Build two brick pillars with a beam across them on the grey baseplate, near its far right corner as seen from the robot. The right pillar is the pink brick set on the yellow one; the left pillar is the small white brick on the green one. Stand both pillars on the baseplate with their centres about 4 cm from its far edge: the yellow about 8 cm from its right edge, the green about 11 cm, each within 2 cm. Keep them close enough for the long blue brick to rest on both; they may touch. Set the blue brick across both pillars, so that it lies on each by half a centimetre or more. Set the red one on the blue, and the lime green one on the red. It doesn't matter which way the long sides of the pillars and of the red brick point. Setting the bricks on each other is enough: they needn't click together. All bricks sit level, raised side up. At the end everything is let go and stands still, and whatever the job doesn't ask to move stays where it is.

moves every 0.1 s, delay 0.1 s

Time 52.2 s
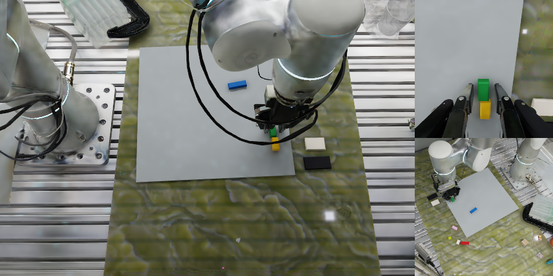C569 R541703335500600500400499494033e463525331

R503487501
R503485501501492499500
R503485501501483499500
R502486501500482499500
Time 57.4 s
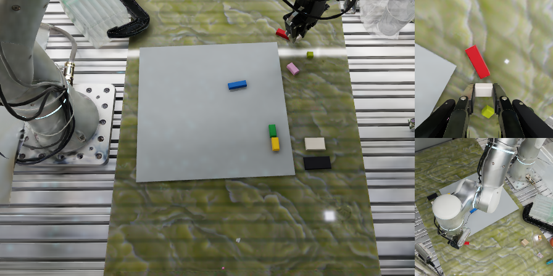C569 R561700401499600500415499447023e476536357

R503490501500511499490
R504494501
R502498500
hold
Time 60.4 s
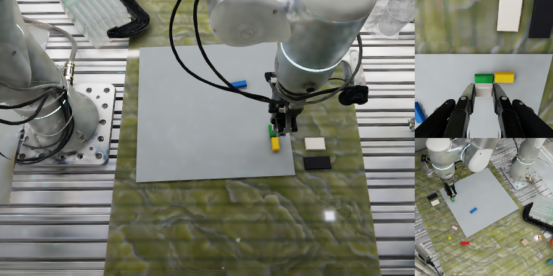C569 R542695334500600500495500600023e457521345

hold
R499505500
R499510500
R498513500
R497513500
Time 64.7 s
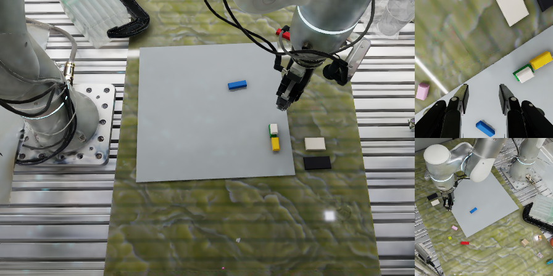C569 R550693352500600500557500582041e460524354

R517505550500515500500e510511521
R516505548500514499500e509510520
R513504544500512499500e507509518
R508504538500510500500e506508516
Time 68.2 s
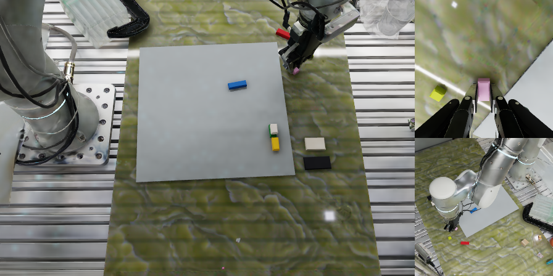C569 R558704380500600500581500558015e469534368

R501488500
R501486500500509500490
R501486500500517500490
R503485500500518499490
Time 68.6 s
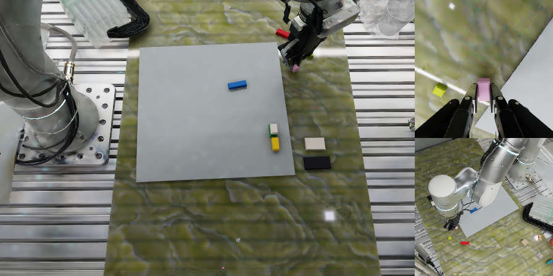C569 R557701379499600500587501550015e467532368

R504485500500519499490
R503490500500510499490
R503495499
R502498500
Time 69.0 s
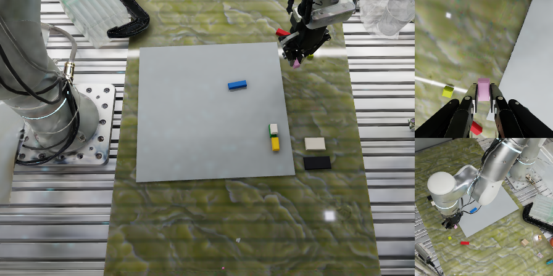C569 R558697380500600500595500532015e464530369

hold
hold
R499498482500503500490e499497492
R493496439500509500490e497490473
R480495390500515500490e492482452
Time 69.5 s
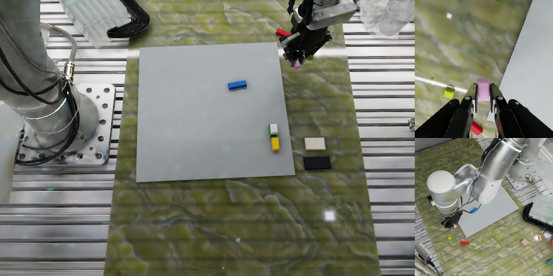C569 R558696376500600500595500530015e464529366

R461495363500520501490e485479440
R449497374500520501490e480480445
R456499416500514501490e482486463
R474501464501506501490e490493483
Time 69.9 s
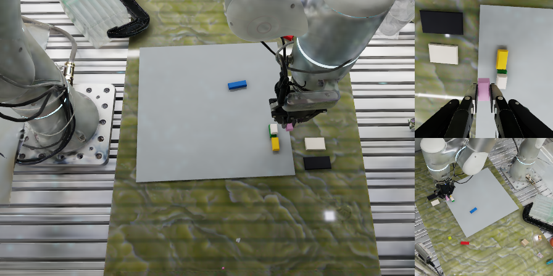C569 R547693330501600499600499508015e460523348

R491501493
R499500502
hold
hold
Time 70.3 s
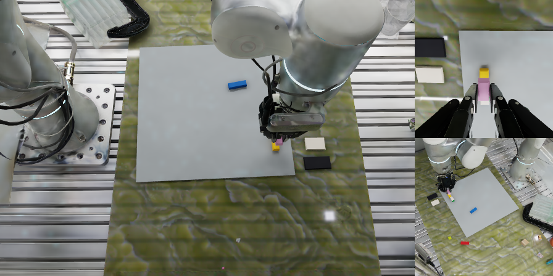C569 R543694325500600500600500505015e458521345

hold
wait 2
R500506500
R500511500
R498513499
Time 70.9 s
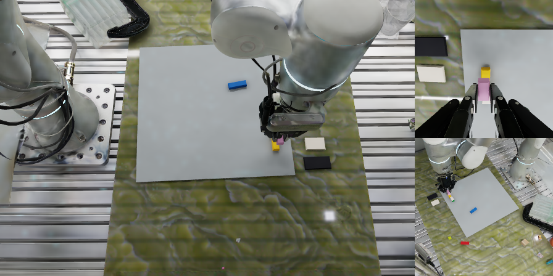C569 R543694325501600500600499505015e458521345

R497512499
R499511500
R499509500
R499507500
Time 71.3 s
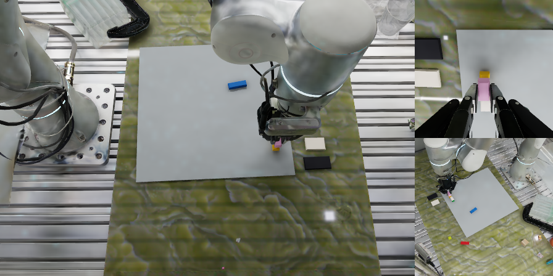C569 R543698325501600500600499505015e461523346

R500505500
R500503500
R500502500500500501514
R501501500500500500512
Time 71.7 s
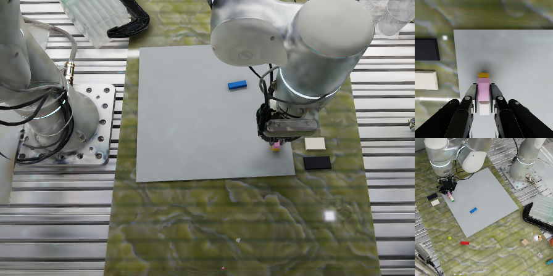C569 R542700325500600500600500505015e463524346

R501501499500500500512
hold
hold
hold
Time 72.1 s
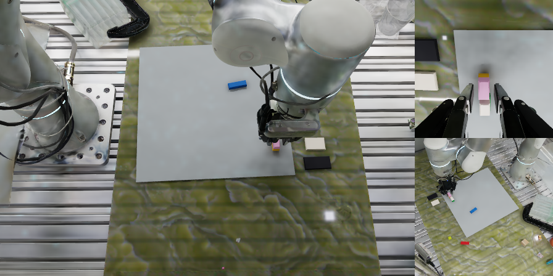C569 R543700325500600500600500505027e463524346

hold
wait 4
R500497500500500500512
R500494500500500500512
R501490500499500500511
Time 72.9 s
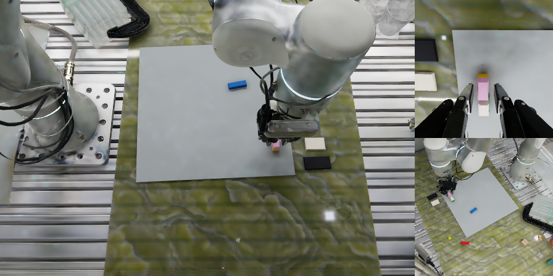C569 R542700325499600500600500505033e463524346

R502487500
R502486501500492499500
R501486500501484499500
R500487500500481500500
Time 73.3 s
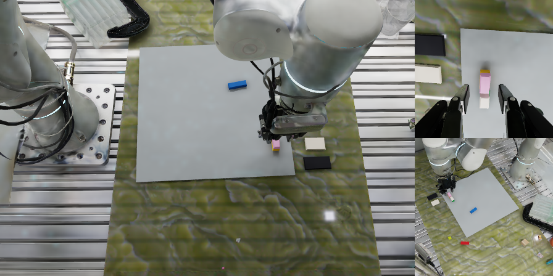C569 R543696325500600500599500514039e460522345

R500487500500481500500
R500492502501490499500
R501496501
hold
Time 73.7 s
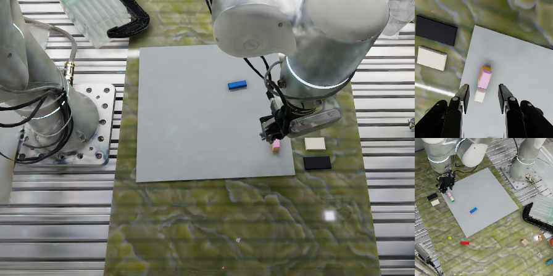C569 R543692325500600500594500533039e456521342

hold
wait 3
R499500502500498500500e499500501
R497501509500492500500e498499501
R493502518499484500500e496498502
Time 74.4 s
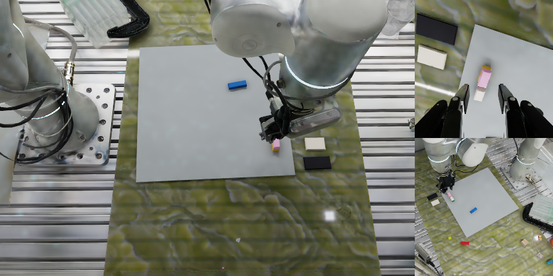C569 R543692326500600500593500536039e456520342

R489504528499477501500e494498502
R485505537500471501500e493497503
R482505542501467501500e492497503
R479505544500464501500e491496503
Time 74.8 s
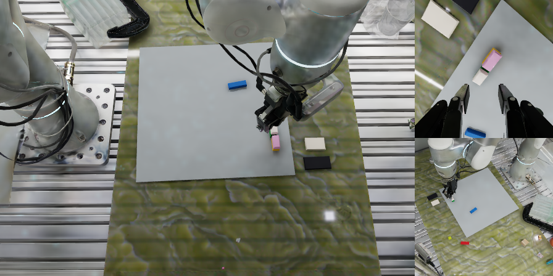C569 R540693334500600499578500562039e454520343

R477505546500463501500e490496503
R474505546501462501500e490496503
R473505543501463500500e490496503
R473504539500465500500e490496502
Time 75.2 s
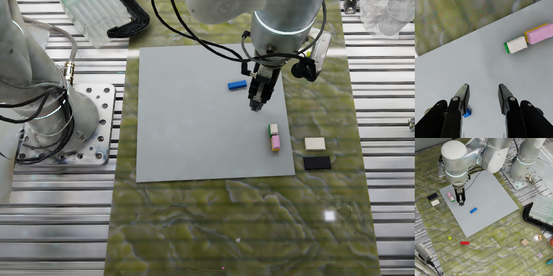C569 R531694352500600500528500596039e450518344

R473504535500469501500e491497502
R477503529500474501500e493498502
R483502522500480500500e494498501
R489501514500489500500e496499500
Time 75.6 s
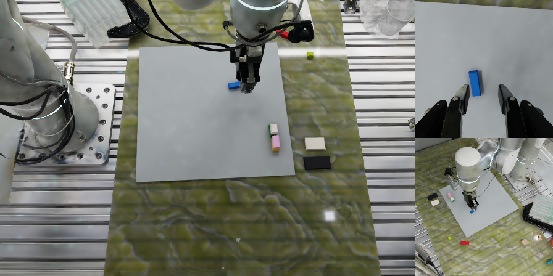C569 R523696363500600500490500599039e447517345

R493501506500496500500e498499500
R498500502
hold
hold
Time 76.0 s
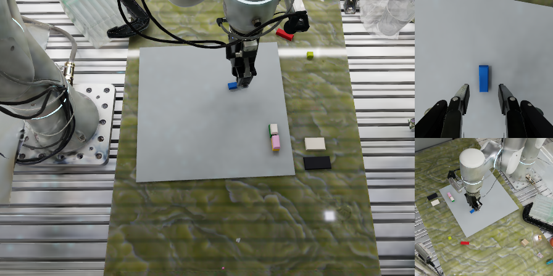C569 R521696367500600500480500598039e447517345

hold
R500506500
R500512500
R498517499
R496514497
R497512497
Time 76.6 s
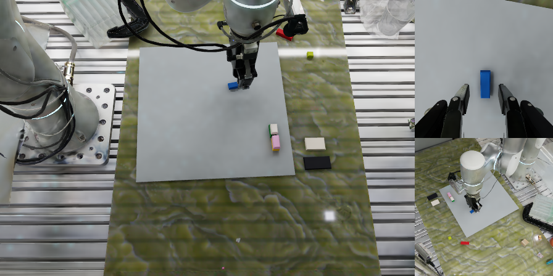C569 R521699368501600501479500598039e450518346

R498512498
R498509499
R497507498499500501494
R499506499500500501494
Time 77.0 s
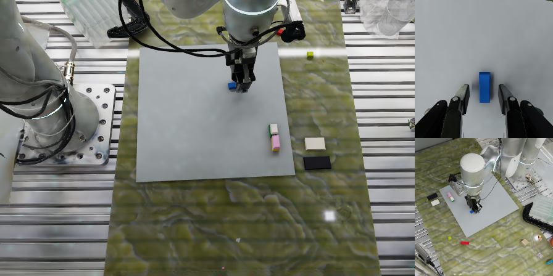C569 R521703367501600500479500598038e453520348

R499505499500501500488
R500503499500501500494
R500502500500500500489
R499502499500500500495
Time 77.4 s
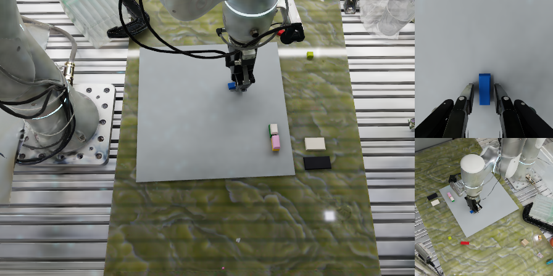C569 R521704367501600500480500598026e454520348

R500501499500500500474
R499501499499500501479
R500501499500500501480
R501500500500500500486
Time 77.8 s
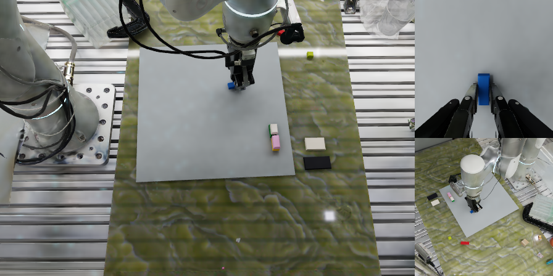C569 R521704367500600500479500598015e454520349

R500498500500501500486
R500495500500500500486
R500491500
R502487501
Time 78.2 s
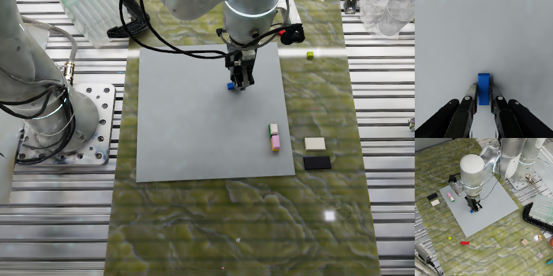C569 R520703366500600500480500598015e453520348

R502485502500508499490
R503485502500517499490
R503485503500518499490
R504485502500518499490
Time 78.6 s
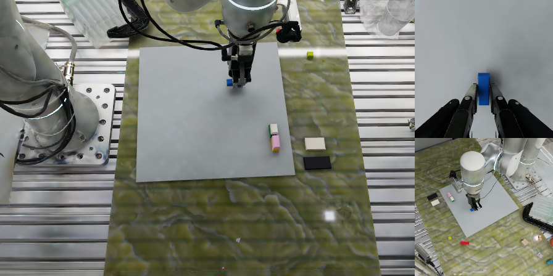C569 R519699366499600499496501600015e449518347

R505489502501510499490
R505494502
R503498501
R502498501
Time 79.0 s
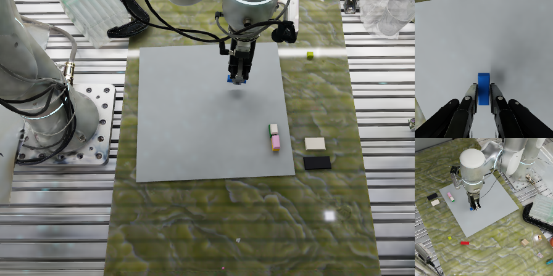C569 R520696367500600500509500600015e446517346

R502498501
R502499501
hold
hold
hold
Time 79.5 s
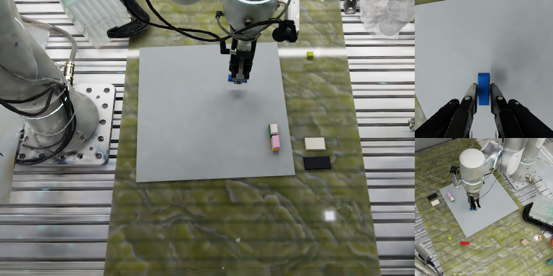C569 R520696367500600500509500600015e446517346

R501500498500502500490e500500500
R505499494500508500490e501500500
R510499487500516500490e504501499
R516498480500523500490e506502499
R520498473499529500490e508503499
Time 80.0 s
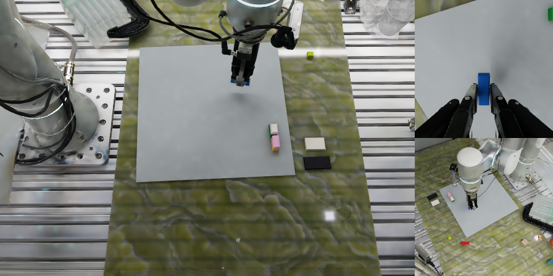C569 R523695364500600500525500597015e447517346

R523498468499533500490e509503498
R525497465500535500490e510504498
R525497461500538500490e511504497
R525496459499538499490e510504497
